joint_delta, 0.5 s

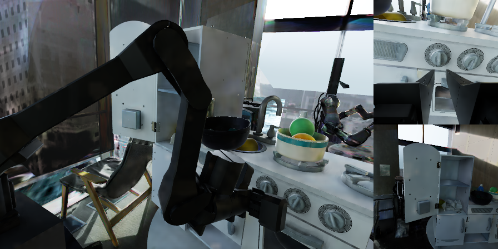R joints -44 147 51 81 -24 -15, 401 -294 398, 91 -33 -24, -30 -94 13, 18. Camera -73 -353 674, 85 47 -24, 50 -86 6

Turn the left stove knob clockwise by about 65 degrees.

R508508530492499514501
